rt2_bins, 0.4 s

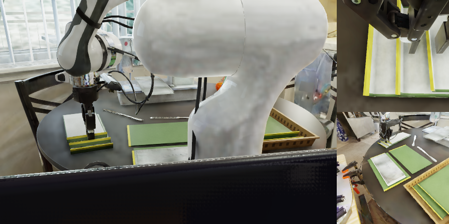R 521 256 31, -1 -1 -100, 98 22 -1, 27. Camera -407 143 433, 93 -14 -34, -15 -99 0

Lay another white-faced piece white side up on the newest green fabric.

0 129 128 128 129 128 127 254
